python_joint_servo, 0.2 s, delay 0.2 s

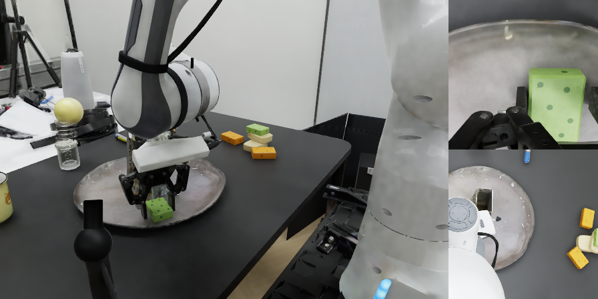R joints 4 22 -3 -145 3 168 23, 453 3 18, 0 0 -100, 42 91 0, 57. Camera -17 438 427, 52 -75 -40, -82 -57 1
arm.servo_j([0.070, 0.377, -0.046, -2.534, 0.060, 2.927, 0.407])
arm.gripper.move(0.057)

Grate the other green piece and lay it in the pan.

arm.servo_j([0.069, 0.370, -0.048, -2.541, 0.058, 2.926, 0.402])
